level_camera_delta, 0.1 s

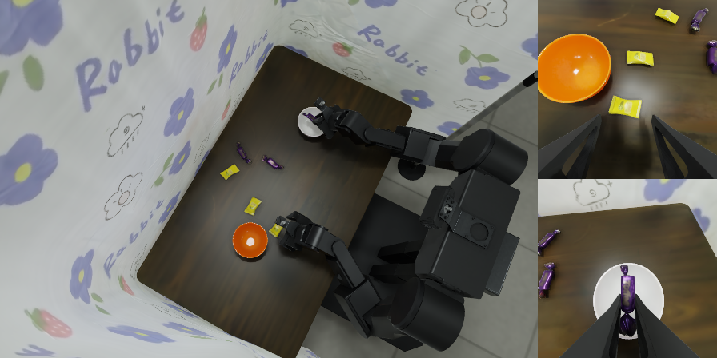R 175 1202 522, -54 74 39, 59 0 81, 18. L 58 1235 145, -55 79 27, 43 -1 90, 72. Camera 1291, 1 97 25, 100 -1 0

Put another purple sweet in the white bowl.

R500494506501501502482 L500500500500499501501
